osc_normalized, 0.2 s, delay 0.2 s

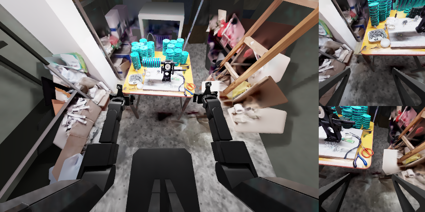R 610 -278 139, 84 -11 -53, -3 -99 15, 99. L 602 276 131, 84 9 -53, 1 -99 -15, 99. Base. Camera 219 25 648, 50 0 -87, 0 -100 0

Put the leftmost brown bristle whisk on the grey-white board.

[0.000, 0.000, 0.000, 0.000, 0.000, 0.000, -0.99, 0.000, 0.000, 0.000, 0.000, 0.000, 0.000, -0.98, 0.054, 0.021, -0.019]
